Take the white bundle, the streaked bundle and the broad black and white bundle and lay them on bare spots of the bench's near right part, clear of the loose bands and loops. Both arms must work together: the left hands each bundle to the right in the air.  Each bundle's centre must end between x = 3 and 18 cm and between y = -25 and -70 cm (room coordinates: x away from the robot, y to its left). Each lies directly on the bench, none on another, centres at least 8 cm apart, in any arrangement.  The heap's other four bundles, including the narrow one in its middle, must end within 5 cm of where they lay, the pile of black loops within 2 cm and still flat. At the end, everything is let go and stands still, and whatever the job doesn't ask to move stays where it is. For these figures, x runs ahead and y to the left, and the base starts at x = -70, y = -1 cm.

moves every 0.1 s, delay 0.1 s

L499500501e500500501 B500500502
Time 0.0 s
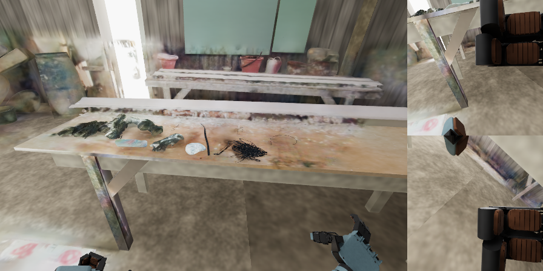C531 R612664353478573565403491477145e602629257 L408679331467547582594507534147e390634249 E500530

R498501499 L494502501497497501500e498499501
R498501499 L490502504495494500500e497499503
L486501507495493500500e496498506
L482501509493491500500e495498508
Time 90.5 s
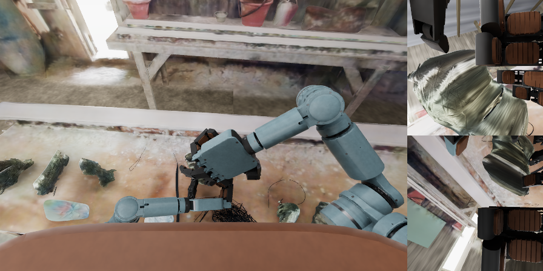C551 R511617334507537593597475503127e592604294 L509649332498474597600498502083e417630247 E500550

R499503499500500500515
R499503499500501499515
R498503499500500499515
R499503499500500499516
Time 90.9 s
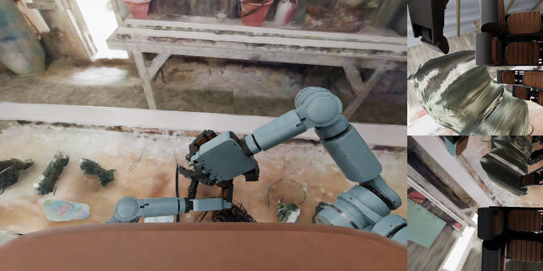C551 R511617333507537593597474503125e591605293 L509649332498474597600498502083e417630247 E500550

R499503499500501499516
R499502499500501500516
R500502500499500500517
R501502500499500499517
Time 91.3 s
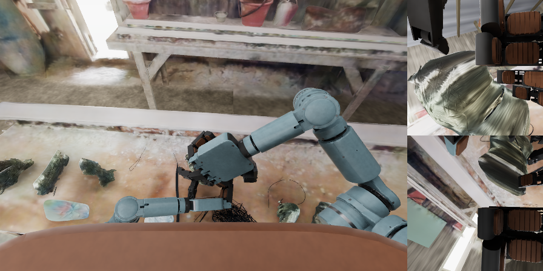C551 R510618333507537593597474503124e590605293 L509649332498474597600498502083e417630247 E500550

R501501500500500499517
R500501500500500500517
R500501500500500500517
R501501500500500500517
R501502500499501500517
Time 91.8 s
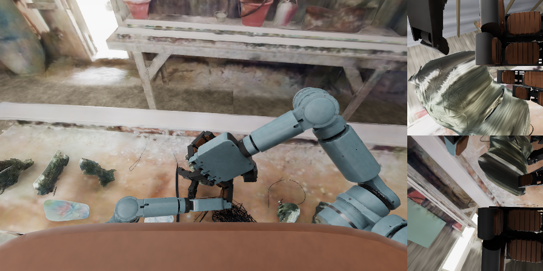C551 R510618333507537593597474503124e590605293 L509649332498474596600498502083e417630247 E500550

R501502500499501500517
R501501500500500499517
R500501500500500499517
R500501500500500500517
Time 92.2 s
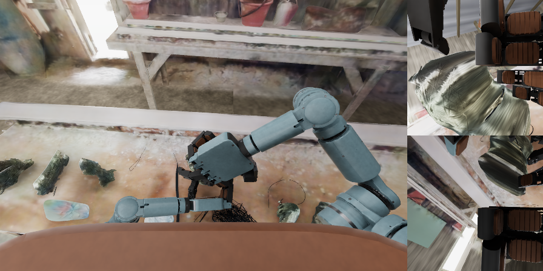C551 R510618333507537593596474503124e590605293 L509649332498474597600498502083e417630247 E500550

R501501499500500500517
R501502499500500500517
R501502500499500500517
R501501500499500499517
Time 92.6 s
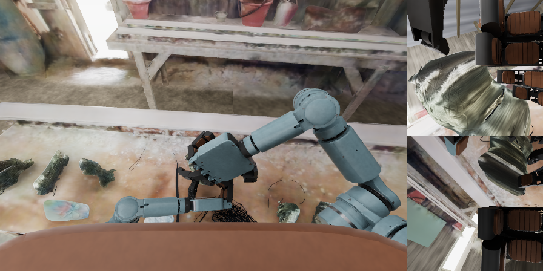C551 R510618333507537593597474503124e590605293 L509649332498474596600498502083e417630247 E500550

R500501500500501499517
R500501500500501500517
R501501500500500500517
R501501500500500500517
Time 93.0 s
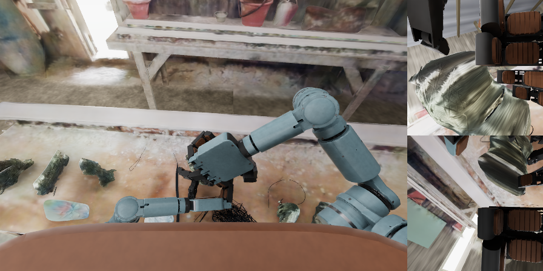C551 R510618333507537593596474503124e590605293 L509649332498474596600498502083e417630247 E500550

R500501500500500500517
R501502500499500500517
R501502500499500500517
R500501500500500499517
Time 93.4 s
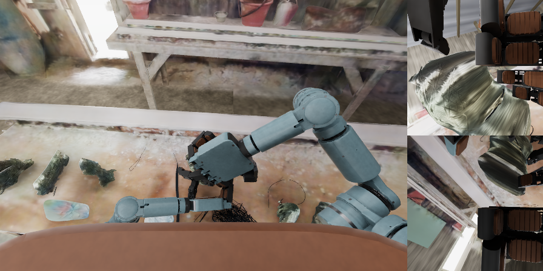C551 R510618333507537593597474503124e590605293 L509649332498474596600498502083e417630247 E500550

R501501500500500499517
R501501500500500500517
R500501500500501500517
R500501500500501500517
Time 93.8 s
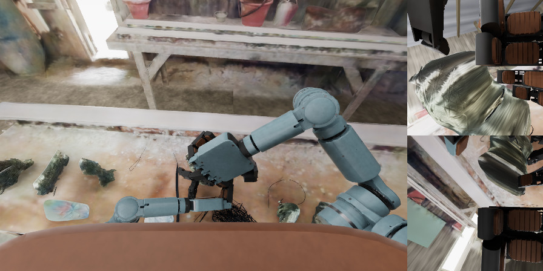C551 R510618333508537593596474503124e590605293 L509649332498474597600498502083e417630247 E500550

R501501500500500500517
R501502500499500500517
R501502500499500499517
R501501500500500499517
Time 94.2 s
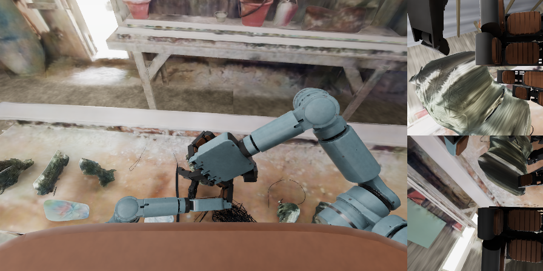C551 R510618333507537593596474503124e590605293 L509649332498474597600498502083e417630247 E500550

R500501500500500500517
R500501500500500500517
R501501500500500500517
R501501500500500500517
R500501500499501500517
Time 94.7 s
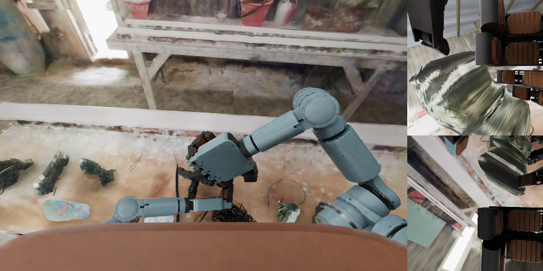C551 R510618333507537593597474503124e590605293 L509649332498474596600498502083e417630247 E500550

R500501500499501500517
R501501500500500499517
R501501499500500499517
R500501499500500500517
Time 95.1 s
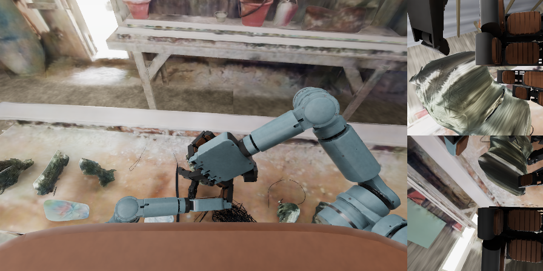C551 R510618333508537593596474503124e590605294 L509649332498474596600498502083e417630247 E500550

R500501500500500500517
R501502500500500500517
R501502500500500500517
R500501500499500500517
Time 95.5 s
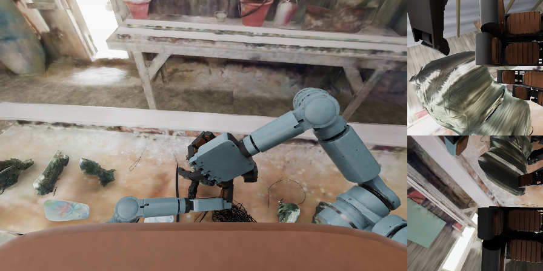C551 R510618333507537593597474503124e590605293 L509649332498474597600498502083e417630247 E500550

R500501500499500500517
R501501500500501499517
R501501500500501499517
R500501500500500500517
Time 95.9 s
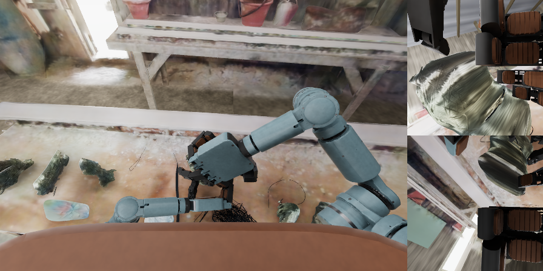C551 R510618333508537593596474502124e590604294 L509649332498474597600498502083e417630247 E500550

R500501500500500500517
R501501500500500500517
R501495499500500500517
R501488498499500500517
R501485498500500500517
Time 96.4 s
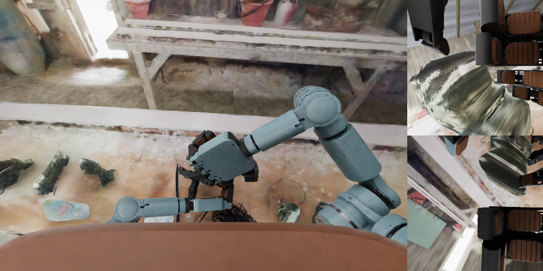C551 R511616333508538592596473502127e590603294 L509649332498473596600498501083e417630247 E500550

R501485498500500500514
R501491499
R500498500
hold
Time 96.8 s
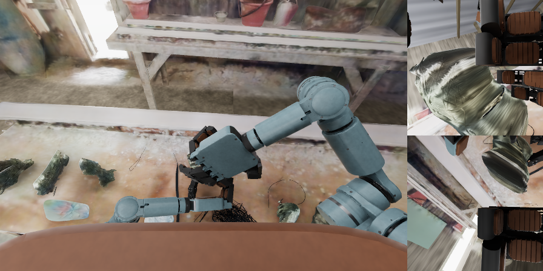C551 R511612332509538592596473502143e590601296 L509648332498473596600498501081e417630247 E500550

hold
R500501500
R499502500
R499503501
R499503501
R499502500499499500500
R499502500
R499503501e494503497
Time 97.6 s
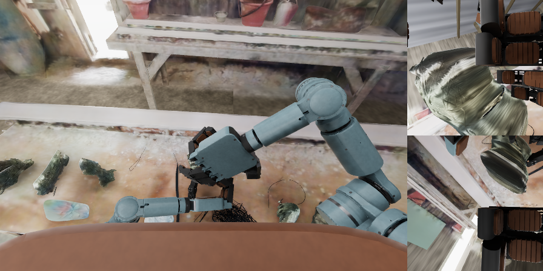C551 R511614332508539592596473503143e589602296 L509648332498473596600498501081e417630247 E500550

R499503501e493504497
R498502500
R499502500499499500500
R499502500
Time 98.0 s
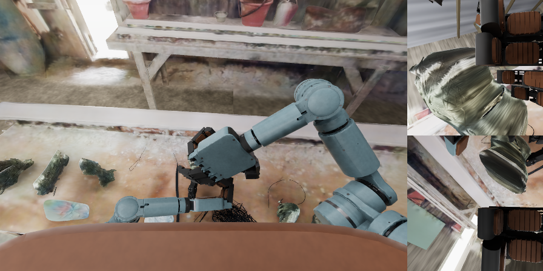C551 R510614333507539592596473504143e588602295 L509648332498473596600498501081e417630247 E500550

R499502500
R499503500
R499503501
R499502501499499500500
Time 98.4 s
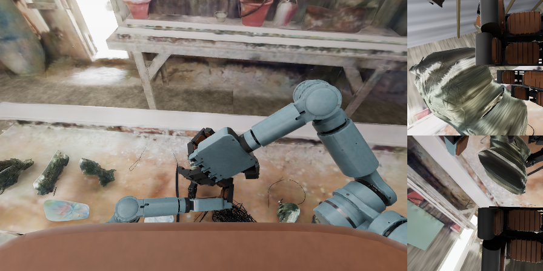C551 R510615333507539592596473505143e588602295 L509648332498473596600498501081e417630247 E500550

R499503500
R499503500
R499502501
R499502501
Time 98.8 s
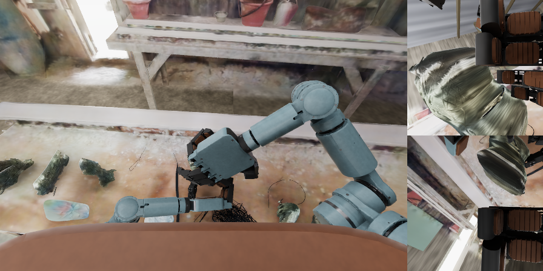C551 R510616333506540591596473506143e587603295 L509648332498473596600498501081e417630247 E500550

R499503500499499500500
R499502500e495502498
R499502500e494502498
R498502500
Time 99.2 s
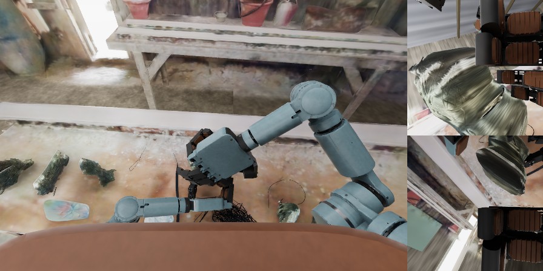C551 R509616333505541591596473507143e586603294 L509648332498473596600498501081e417630247 E500550

R499502501
R499502501499499499500
R499503500
R499503500
